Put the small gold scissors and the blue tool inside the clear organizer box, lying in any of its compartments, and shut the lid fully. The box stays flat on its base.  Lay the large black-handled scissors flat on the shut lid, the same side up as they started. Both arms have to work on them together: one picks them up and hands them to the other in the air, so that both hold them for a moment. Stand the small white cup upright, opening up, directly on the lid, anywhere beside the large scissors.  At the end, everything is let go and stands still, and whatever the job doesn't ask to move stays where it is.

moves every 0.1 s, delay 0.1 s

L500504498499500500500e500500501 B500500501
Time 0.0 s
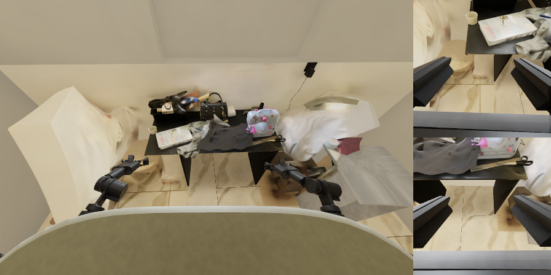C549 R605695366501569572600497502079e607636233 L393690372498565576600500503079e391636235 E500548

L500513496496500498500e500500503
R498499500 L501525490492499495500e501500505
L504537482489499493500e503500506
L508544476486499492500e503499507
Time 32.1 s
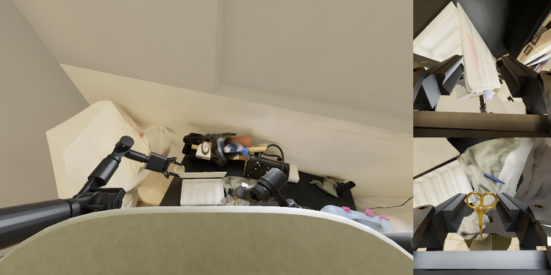C548 R541696318498595531595512470042e596636252 L458699358573568507535454582054e401621286 E500548

L499498505498498500500
L499498504
L500499503e494496504
L500499504498499500500e494495505
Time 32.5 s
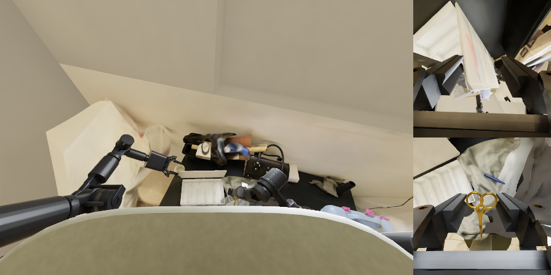C548 R541696318498595531595512470042e596636252 L458699360574567507532456584054e400619288 E500548

L499499504
L499499504498498500500
L500499504
L500499504498499500500
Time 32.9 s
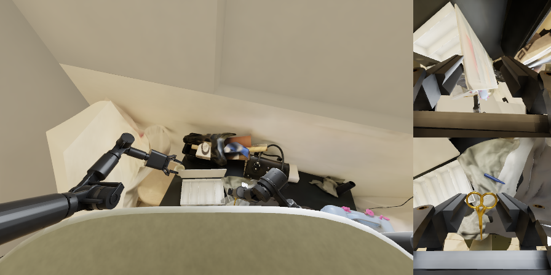C548 R541696318498595531595512470042e596636252 L458698362573568507531458586054e399617290 E500548

L500498504498499499500
L499498505499498499500
L499499505498498500500
L500499503
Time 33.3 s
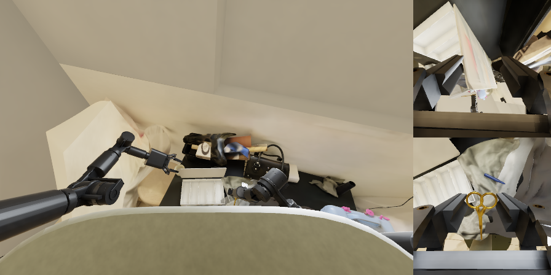C548 R541696318498595531595512470042e596636252 L458698363574567506529460587054e398614293 E500548

hold
hold
hold
hold
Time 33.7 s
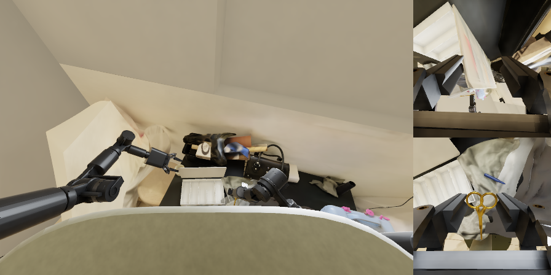C548 R541696318498595531595512470042e596636252 L458698364574567506528461588054e398613294 E500548

R497501502501499500490e500500501
R488504508502498501490e500499505
R476508514504495502490e499497511
R467512519507492502490e498496516
R460516523508491502490e497494520
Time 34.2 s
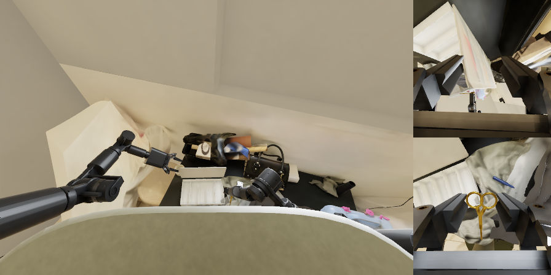C548 R534699323495594535596515476042e595635255 L458698364574567506528461588054e398613294 E500548

R458519524509489502490e496492523
R458521523510488502490e498491524
R462524522509487502490e498489526
R468525521509487502490e498488526
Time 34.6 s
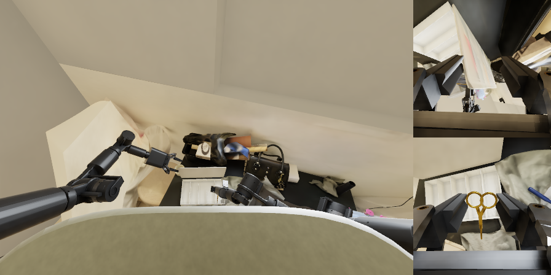C548 R516708332485588545598520495042e594631265 L458698364574567507528461588054e398613294 E500548

R476523522509488501490e498488525
R484522521509488500490e498488524
R491519521508490500490e499488521
R495514519506492500490e498490517
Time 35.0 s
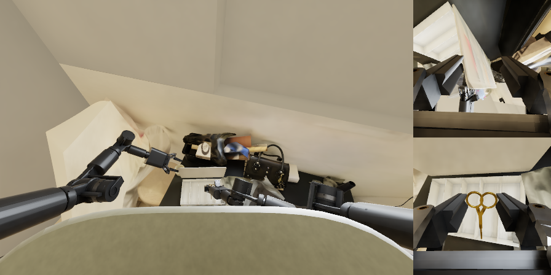C548 R507718341475581553597521514042e593627275 L458698364574567507528461588054e398613294 E500548

R499509515504494500490e499492513
R500505509503496500490e500495507
R500502503e500498502
hold
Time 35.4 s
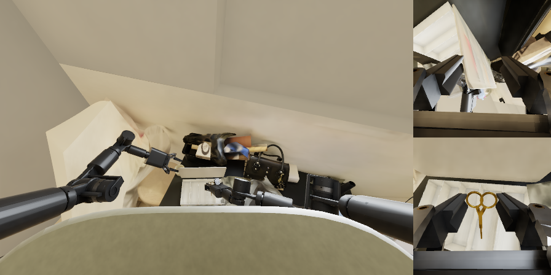C548 R507722346471578555595519523042e593624280 L458698364574567507528461588054e398613294 E500548

hold
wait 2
R499505502e495501498
R500518504e487504492
R500529501e481505488
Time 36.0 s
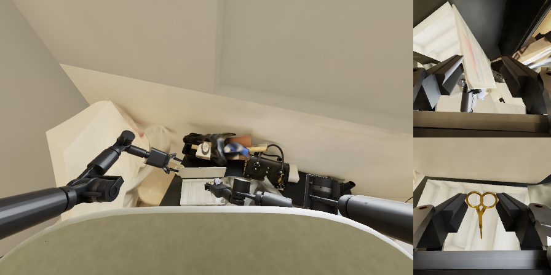C548 R507724347471578556595519523042e591624279 L458698364574567507528461588054e398613294 E500548

R500526495e483504489
R499510496e493502495
hold
hold
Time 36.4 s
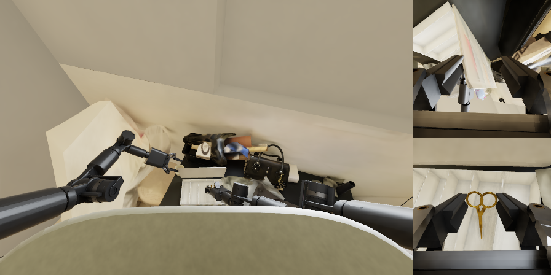C548 R507733346471578555595519523042e587626276 L458698364574567507528461588054e398613294 E500548

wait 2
R500500500500500500514
R500500500500500500514
R500500500500500500513
R500500500500500500507
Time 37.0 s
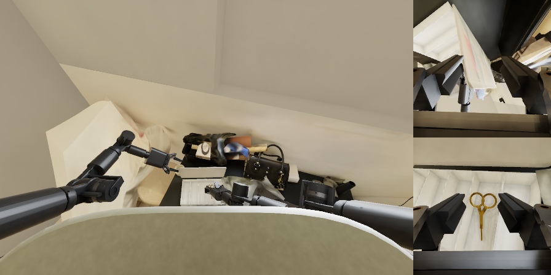C548 R507733346471578555595519523050e586626276 L458698364574567507528461588054e398613294 E500548

hold
hold
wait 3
R500490500
R501481500500499499500
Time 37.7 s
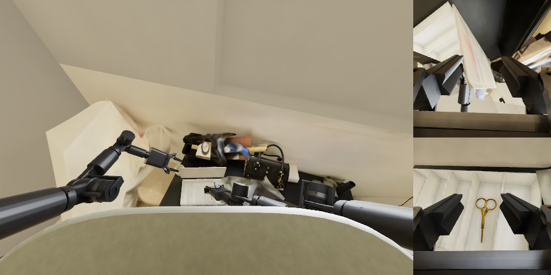C548 R507732346471578555595519523054e588625276 L458698364574567507528461588054e398613294 E500548

R508478499500494497490
R514475498500489496490
R516475499500488496483
R517478499500488495492
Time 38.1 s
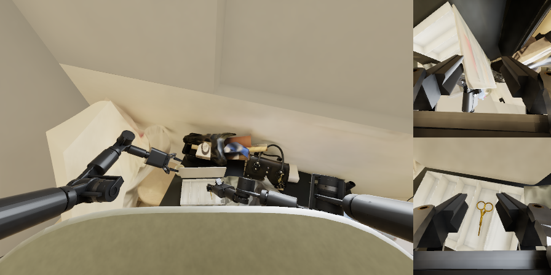C548 R510722346468579552593515534040e598623281 L458698364574567507528461588054e398613294 E500548

R514482500500491496490
R511487499500493497500
R506493499500496498500
R502499500
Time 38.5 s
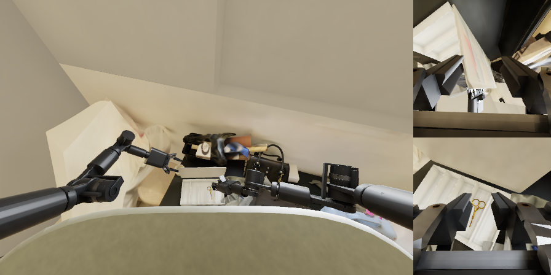C548 R515715345466581548588510546028e607617288 L458698364574567507528461588054e398613294 E500548

hold
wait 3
R504501499500499499500e504498501
R516505496499495497500e513493505
R531508492497490494500e524486509
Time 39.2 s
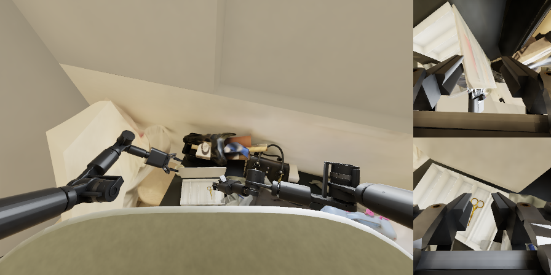C548 R517715345466582547587508548028e610616289 L458698364574567507528461588054e398613294 E500548

R545510490496487492500e532479512
R552509488495487491500e534475512
R555505488496489492500e534474510
R552502489496491494500e532474507
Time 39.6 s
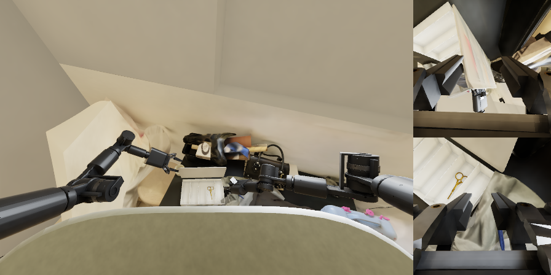C548 R536719340469588536577501564028e622608293 L458698364574567507528461588054e398613294 E500548

R542501491496493495500e525479504
R527500495497497497500e515487502
R510499499e506495501
hold
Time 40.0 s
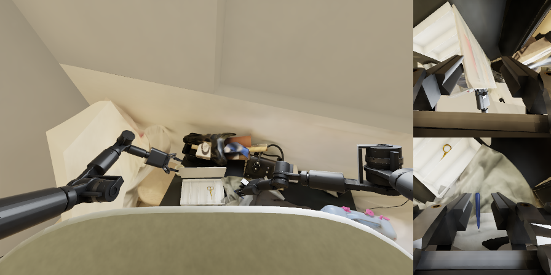C548 R551720337471591529571500571028e631600295 L458698364574567507528461588054e398613294 E500548

hold
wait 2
R500508496e496500502
R500524490e486500508
R501533488500498500500e478500511
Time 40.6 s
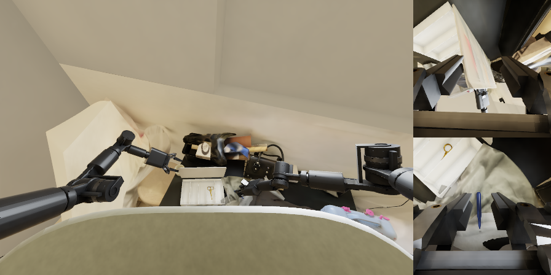C548 R551722336471591529571500570028e630600296 L458698364574567507528461588054e398613294 E500548

R500524493e482500509
R499509499e491500504
hold
hold
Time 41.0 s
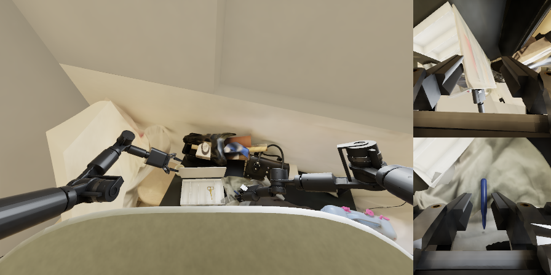C548 R551731333470591528569500572028e624600299 L458698364574567507528461588054e398613294 E500548

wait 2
R501499501
R502499502
R502500501500500500472
R501500500500500500472
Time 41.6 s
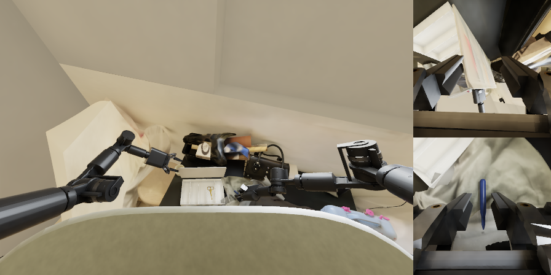C548 R551730333470591528569501572022e624600299 L458698364574567507528461588054e398613294 E500548

R500500500500500500484
R500500500500500500493
R500500500500500500493
R500500500500500500493
R499490499
R498481499500501500493
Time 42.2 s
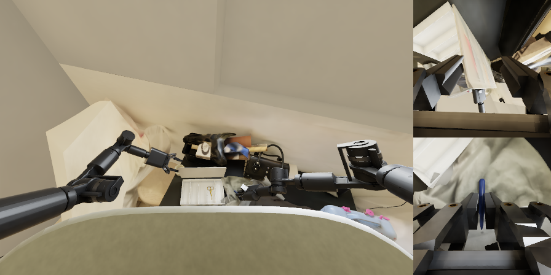C548 R551730333470591528570500572008e624600299 L458698364574567507528461588054e398613294 E500548

R489479497501508500493
R480478494501513501493
R478481492502513501493
R477483492502513501493
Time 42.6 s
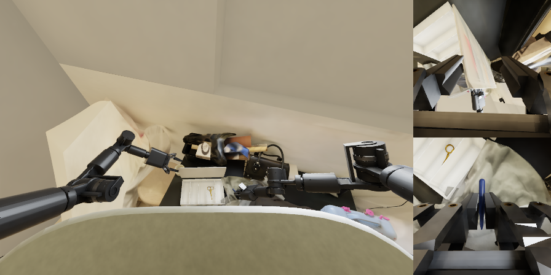C548 R546721332474591533579500561008e625600298 L458698364574567507528461588054e398613294 E500548

R482487493501510501493
R486490495500507501493
R493495497500504500493
R498498499
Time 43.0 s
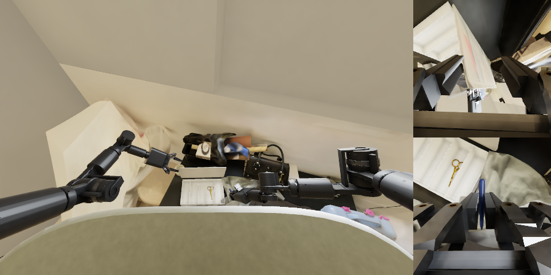C548 R539716329478590537587501549008e621605296 L458698364574567507528461588054e398613294 E500548

hold
hold
hold
R492501506501502501493e494505498
R476502519503508503493e478518491
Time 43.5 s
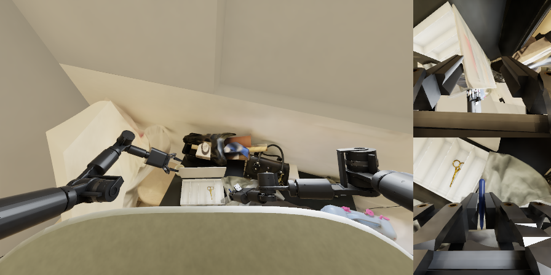C548 R539716329478590538587501549008e621605296 L458698364574567507528461588054e398613294 E500548

R461505529505515504493e460531483
R462510527503521504493e448535475
R468515514499523503493e445532470
R481518500497521501493e452524471
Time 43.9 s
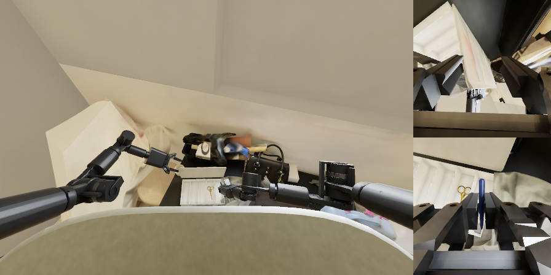C548 R524718340484587547597505525008e604617288 L458698364574567507528461588054e398613294 E500548

R489513494497513500493e469513480
R496506495498505500493e488505491
R499501499
R500500500
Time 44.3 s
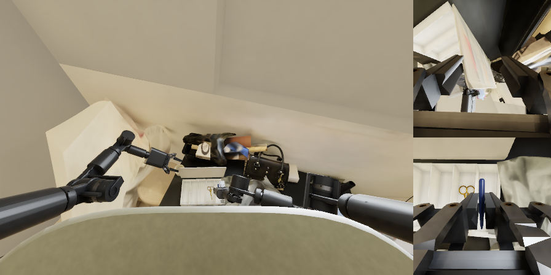C548 R519723338490588546599506509008e592623281 L458698364574567507528461588054e398613294 E500548

hold
hold
R500505501e498501498
R500517503501501500493e490502495
R500530503e483502493
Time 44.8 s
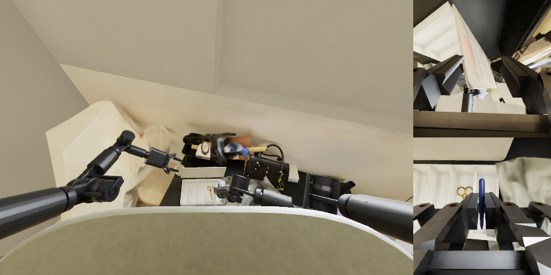C548 R520725339491588546599506509008e591623280 L458698364574567507528461588054e398613294 E500548

R499536500e479502491
R500533496e481502491
R501522494e488501494
R499508496e495500498
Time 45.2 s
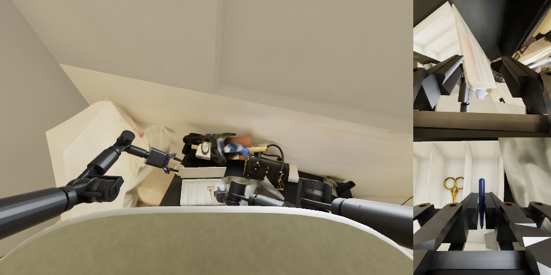C548 R521739339491588547600505508008e584624277 L458698364574567507528461588054e398613294 E500548

hold
hold
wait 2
R500500500499500500514
R500500500499500500509
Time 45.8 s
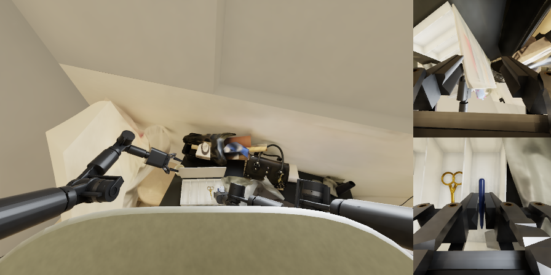C548 R521740338491588546600506508008e583624276 L458698364574567507528461588054e398613294 E500548

R500499501500500500508
hold
hold
hold
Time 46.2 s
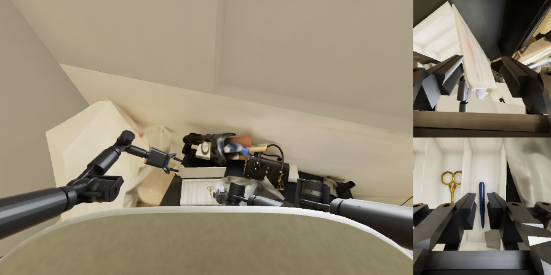C548 R521740338491588546600505508016e583624276 L458698364574567507528461588054e398613294 E500548

hold
hold
R500487500
R500474500
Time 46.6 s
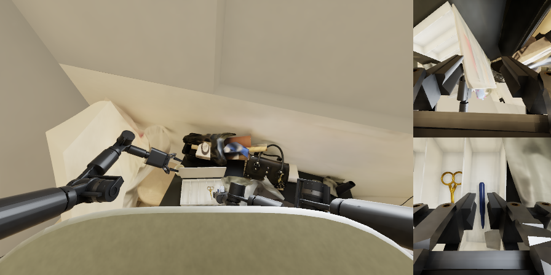C548 R520739338491588546600506508016e584624277 L458698364574567507528461588054e398613294 E500548

R508465489500500500506
R515460478500500500506
R522464469500500499514
R525468463500500499511
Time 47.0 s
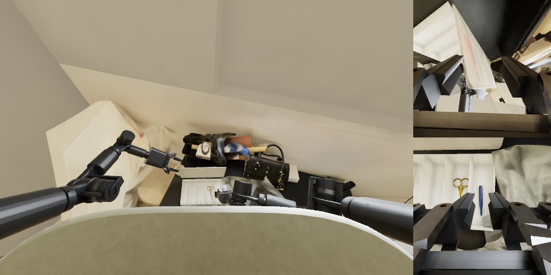C548 R524724332491588547600506508022e597625278 L458698364574567507528461588054e398613294 E500548

R526470461500500499517
R525470461500500500511
R525469461500499500516
R526469462500499499511
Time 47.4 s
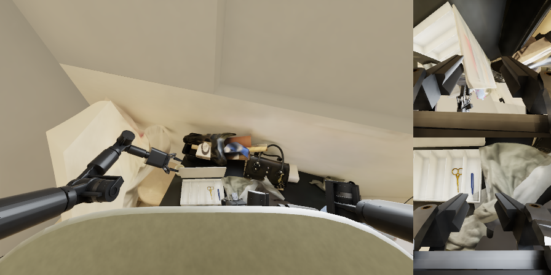C548 R534710315491588547599506508040e611625275 L458698364574567507528461588054e398613294 E500548

R520476470500500500513
R516482476500500500507
R508491488500500500505
R502498497e500498504
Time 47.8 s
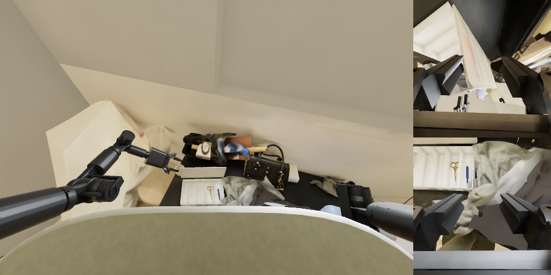C548 R541701304491588547599506509053e619625273 L458698364574567507528461588054e398613294 E500548

Re498498505
hold
hold
hold
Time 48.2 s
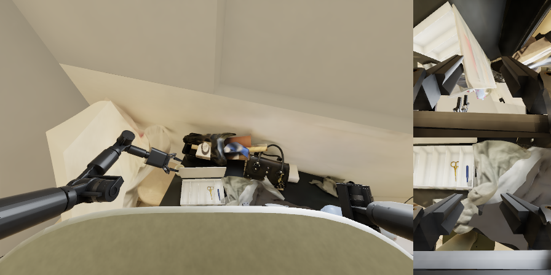C548 R542700303491588546599506509053e619624274 L458698364574567507528461588054e398614293 E500548

L500502494503502500500
L500503488505504500500
L500504486505504501500
L501504487505504501500
L501505486505505501500
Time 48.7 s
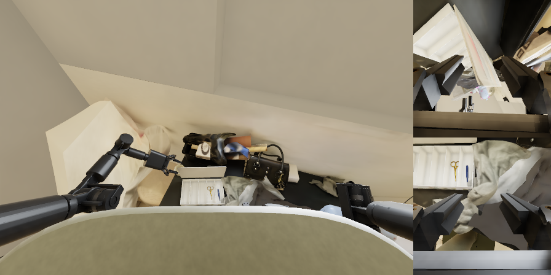C548 R542700303491588546599506509053e619624274 L457698361574567508532455583054e398619287 E500548

L500505486505505500500
L500504486505504500500
L501503488505503501500
L501505488505504501500
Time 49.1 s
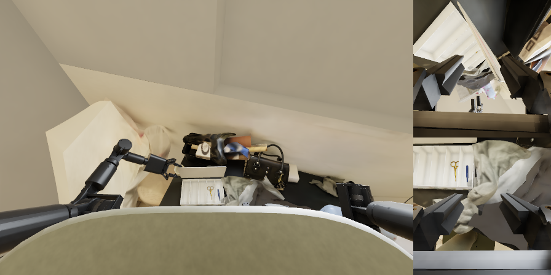C548 R542700303491588546599506509053e619624274 L458700355574567509537449577054e399624281 E500548

L501506487505505500500
L501506487505504500500
L501507487505504501500
L501506489505504501500
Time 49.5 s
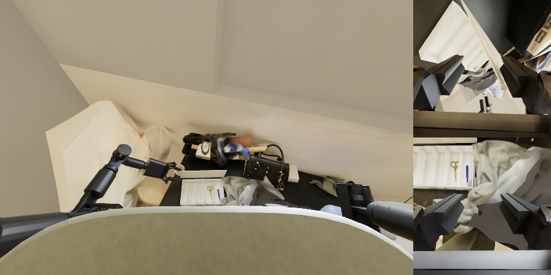C548 R542700303491588546599506509053e619624274 L458702350574567509543443570054e399628275 E500548

L501506490505504500500
L501508489505504501500
L501508488505504501500
L501508488506505501500e493505488
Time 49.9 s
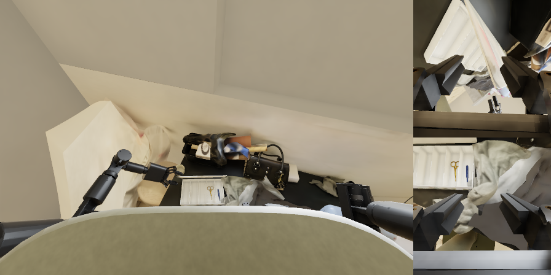C548 R542700303491588546599506509053e619624274 L459705345574567510548438562054e399631269 E500548

L500507490505504501500e493504490
L500508490504504501500
L501509491505504500500
L501510491506504500500
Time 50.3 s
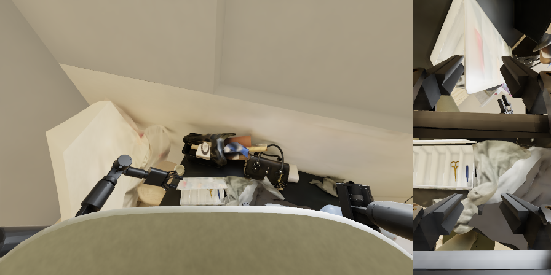C548 R542700303491588546599506509053e619624274 L459709341573567510553434554054e398633265 E500548

L501510490506505501500
L501508491504504501500
L501509492504503501500
L501511493506504501500
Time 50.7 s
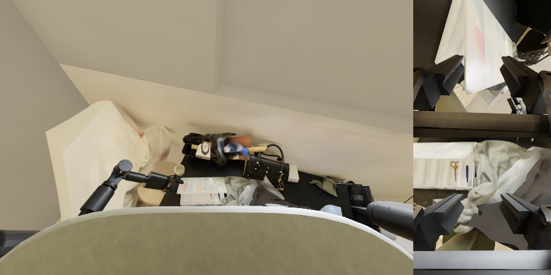C548 R542700303491588546599506509053e619624274 L460713337573567511557431545054e397634261 E500548

L501511492506505501500
L500511492505505501500
L500509494504504500500
L501510494505503500500
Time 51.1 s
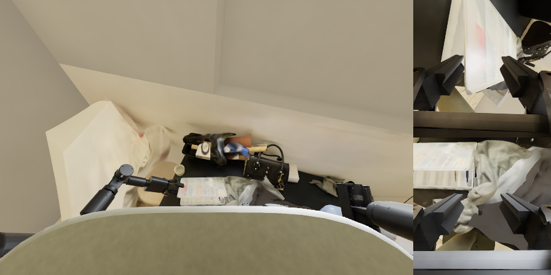C548 R542700303491588546599506509053e619624274 L460718334573567511561428534054e397635259 E500548

L501512494506504501500
L501513494505505501500
L501512494505504501500
L501510495505503501500
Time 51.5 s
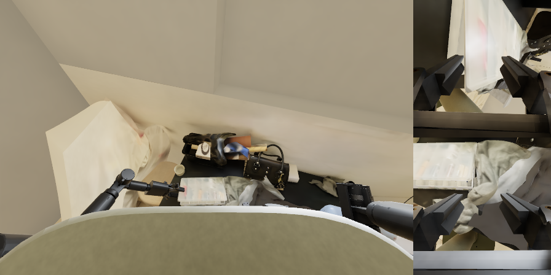C548 R542700303491588546599506509053e619624274 L460723331573567512563426524054e397635257 E500548

L501510498504503501500
L500512497503503500500
L500513498503503500500
L501512498503502501500
